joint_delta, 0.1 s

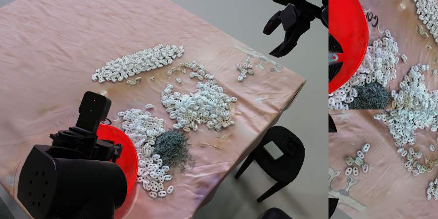R joints -17 -56 6 -117 15 75 84, 449 -394 116, 31 27 -91, 67 -74 1, 94. L joints -62 47 -54 -97 16 60 -62, 547 181 112, 19 -46 -87, -93 -37 0, 13. Camera 265 279 722, 37 -38 -85, -73 -69 -1

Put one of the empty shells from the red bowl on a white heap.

L471452483523488522496494
